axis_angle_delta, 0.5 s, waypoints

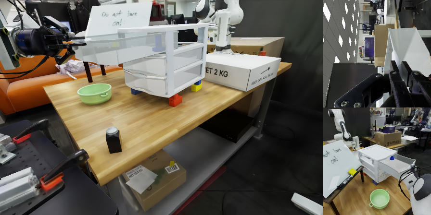R 341 14 283, 51 -86 -1, -2 1 -100, 10. Camera 89 -474 315, 69 55 -46, 60 -80 -5

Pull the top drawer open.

position: -4.8 0.4 0.0; rotation: -0.28 -0.92 0.27 1.2; gripper: 0.0
